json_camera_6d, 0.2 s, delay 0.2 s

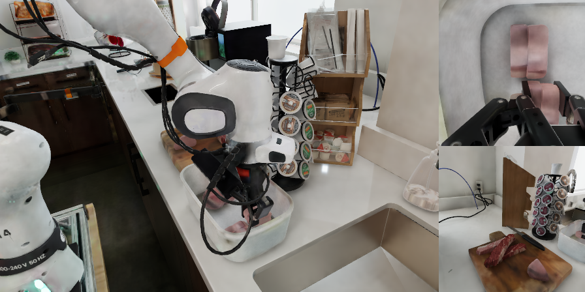R 70 160 659, 7 87 49, -46 -41 78, 32. Camera 512, -8 -86 -50
{"arm": {"position": [0.070, 0.160, 0.659], "rotation": [-0.883, 0.280, -0.376, -0.465, -0.411, 0.784], "gripper": 0.032}}

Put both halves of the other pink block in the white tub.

{"arm": {"position": [0.078, 0.173, 0.662], "rotation": [-0.877, 0.301, -0.376, -0.474, -0.406, 0.781], "gripper": 0.000}}
